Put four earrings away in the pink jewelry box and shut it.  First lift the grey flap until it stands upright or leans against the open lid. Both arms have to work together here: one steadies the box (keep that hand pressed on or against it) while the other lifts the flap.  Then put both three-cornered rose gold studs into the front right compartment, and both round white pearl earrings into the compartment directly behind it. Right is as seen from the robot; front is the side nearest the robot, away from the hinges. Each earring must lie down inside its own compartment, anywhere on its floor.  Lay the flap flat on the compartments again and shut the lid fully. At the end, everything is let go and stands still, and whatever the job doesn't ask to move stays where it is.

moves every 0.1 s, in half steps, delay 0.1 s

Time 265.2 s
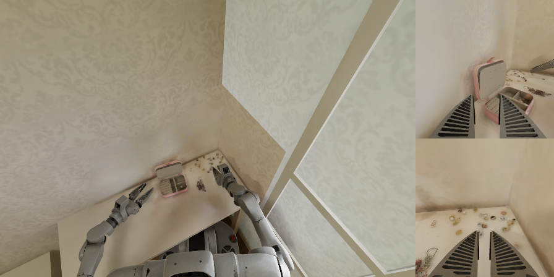C551 R510791426470556577593501536021e562760287 L413775386549524584586500450047e376731232

R498512510
R498512506
R498512506
R500510506
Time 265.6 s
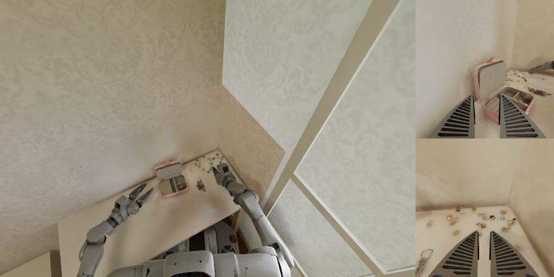C551 R509793428470557577593501536021e562759288 L413775386549524584586500450047e376731232

R500510506498500499500
R499510504
R499508502
R500506500
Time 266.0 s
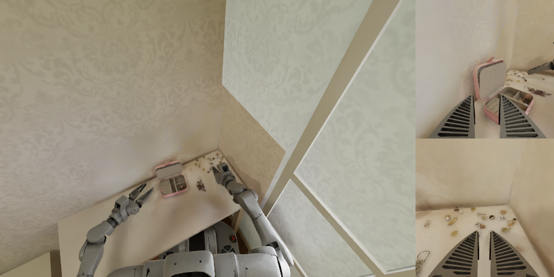C551 R509794429470557576593501536021e562759290 L413775386549524584586500450047e376731232

hold
hold
R499504497
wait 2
R490506520
R483510538
R487500534
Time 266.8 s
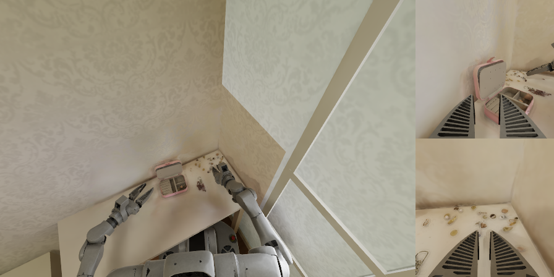C551 R507796432470558576593501536021e561759292 L413775386549524584586500450047e376731232

R488498530
R487504527
R489502528
R491500522
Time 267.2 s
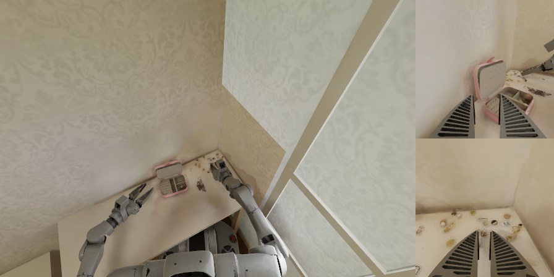C551 R505797437470558576593501536021e558759296 L413775386549524584586500450047e376731232

R494504517
R496506511
R498508510
R497506507
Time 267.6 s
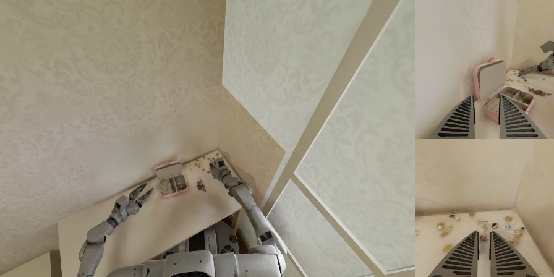C551 R504799440470557576593501536021e557758298 L413775386549524584586500450047e376731232

R498504506
R499504504
R500504504
R501504503
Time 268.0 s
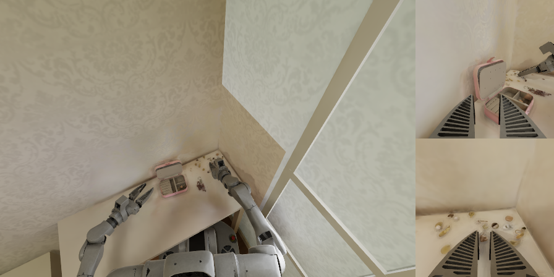C551 R504800440470557576593501536021e557758299 L413775386549524584586500450047e376731232

R501504503
hold
hold
R501502498498500499495
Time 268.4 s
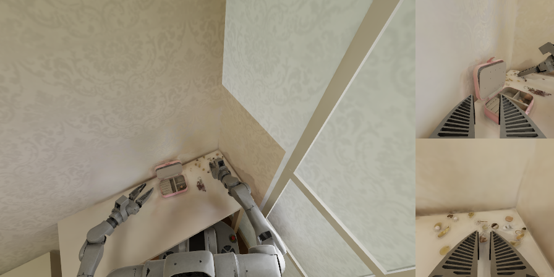C551 R504800441470557576593501536021e557758299 L413775386549524584586500450047e376731232

R501502498498500499495
R501502498498500499495
R501502498500500500495
R501502498500500500495
